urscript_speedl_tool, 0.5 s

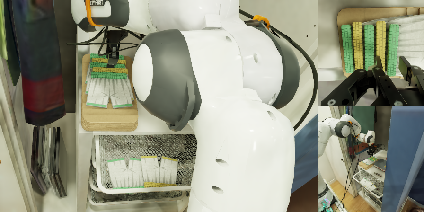R 17 787 697, 0 100 -1, 10 -1 -100, 33. Camera 885, 17 81 57, 98 -20 0

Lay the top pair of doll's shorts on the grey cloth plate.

speedl(in_tool([0.000, 0.020, 0.068, 0.00, 0.00, -0.01]), a=5)
rq_move(159)
